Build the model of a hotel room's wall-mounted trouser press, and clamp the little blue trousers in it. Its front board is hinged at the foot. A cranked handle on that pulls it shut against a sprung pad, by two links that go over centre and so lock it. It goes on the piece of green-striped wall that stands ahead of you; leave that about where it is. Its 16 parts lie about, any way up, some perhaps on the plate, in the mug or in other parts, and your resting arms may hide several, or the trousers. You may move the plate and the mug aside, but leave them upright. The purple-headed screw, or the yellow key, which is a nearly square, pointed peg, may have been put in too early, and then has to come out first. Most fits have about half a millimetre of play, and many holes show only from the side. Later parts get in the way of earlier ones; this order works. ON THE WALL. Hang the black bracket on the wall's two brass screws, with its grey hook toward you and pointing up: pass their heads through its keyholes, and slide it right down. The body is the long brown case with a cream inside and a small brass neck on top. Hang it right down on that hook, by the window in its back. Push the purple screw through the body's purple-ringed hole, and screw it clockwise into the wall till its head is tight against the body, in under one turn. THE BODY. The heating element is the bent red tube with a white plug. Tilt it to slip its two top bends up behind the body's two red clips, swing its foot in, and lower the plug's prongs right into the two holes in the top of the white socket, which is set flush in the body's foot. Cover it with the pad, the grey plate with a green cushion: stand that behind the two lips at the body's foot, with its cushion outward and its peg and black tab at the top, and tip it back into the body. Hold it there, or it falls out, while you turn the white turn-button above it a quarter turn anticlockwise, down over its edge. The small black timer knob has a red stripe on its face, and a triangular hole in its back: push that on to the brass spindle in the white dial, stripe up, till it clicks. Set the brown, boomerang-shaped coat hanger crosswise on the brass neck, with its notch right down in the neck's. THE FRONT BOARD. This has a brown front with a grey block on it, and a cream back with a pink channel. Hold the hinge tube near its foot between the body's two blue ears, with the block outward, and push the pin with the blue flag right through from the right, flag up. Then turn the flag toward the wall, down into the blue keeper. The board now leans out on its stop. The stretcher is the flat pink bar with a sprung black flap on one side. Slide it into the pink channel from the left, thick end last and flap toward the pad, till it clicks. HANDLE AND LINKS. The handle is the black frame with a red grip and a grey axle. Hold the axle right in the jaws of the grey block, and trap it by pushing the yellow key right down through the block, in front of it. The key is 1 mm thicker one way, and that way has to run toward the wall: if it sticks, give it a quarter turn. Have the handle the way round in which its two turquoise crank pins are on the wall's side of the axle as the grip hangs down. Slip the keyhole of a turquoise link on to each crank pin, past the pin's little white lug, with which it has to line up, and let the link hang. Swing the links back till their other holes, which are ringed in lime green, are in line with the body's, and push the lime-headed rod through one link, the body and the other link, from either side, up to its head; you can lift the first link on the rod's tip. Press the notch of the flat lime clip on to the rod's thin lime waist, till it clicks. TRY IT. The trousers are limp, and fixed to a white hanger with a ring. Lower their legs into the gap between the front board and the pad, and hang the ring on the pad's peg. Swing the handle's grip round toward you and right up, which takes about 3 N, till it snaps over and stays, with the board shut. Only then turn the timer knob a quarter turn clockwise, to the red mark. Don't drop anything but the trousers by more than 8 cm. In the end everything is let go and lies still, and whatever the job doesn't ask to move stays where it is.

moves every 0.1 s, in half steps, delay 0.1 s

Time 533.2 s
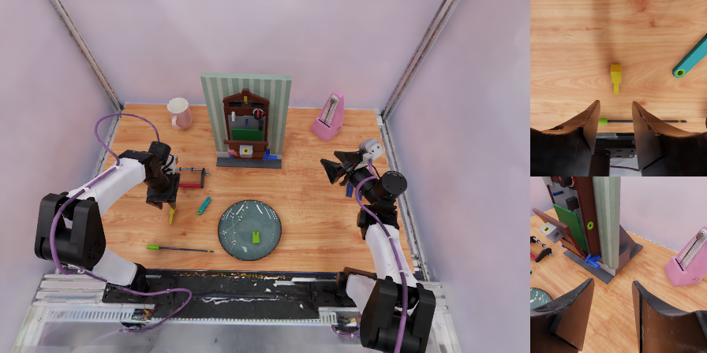C560 R551665364442496581581500559045 L426714345500599513600500498038

L498556500
L498560498494502502500
L498562496494502502500
L498558496494502502500
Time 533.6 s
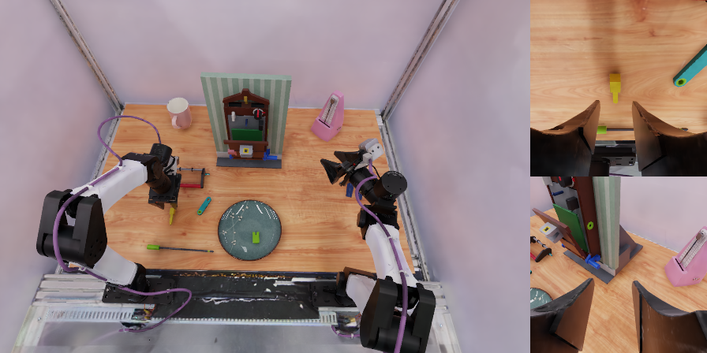C560 R551665364442496581581500559045 L426718347500599514600500498038

L498546496
L498542496
L498540494
L497544490494500500500
